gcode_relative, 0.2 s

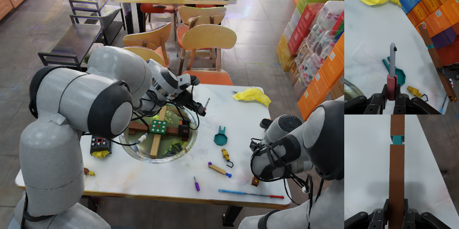R 398 -358 67, 24 -9 -97, -35 -94 1, 25. L 543 -85 156, -2 -70 -72, -63 -55 55, 16. Camera -120 -2 952, 63 5 -78, 8 -100 0

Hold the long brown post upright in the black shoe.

T1 G91 G1 X0.0 Y-0.2 Z0.4 A0.0 B0.0 C0.0 S0.0
T2 G91 G1 X0.0 Y0.0 Z0.0 A0.0 B0.0 C0.0 S0.5
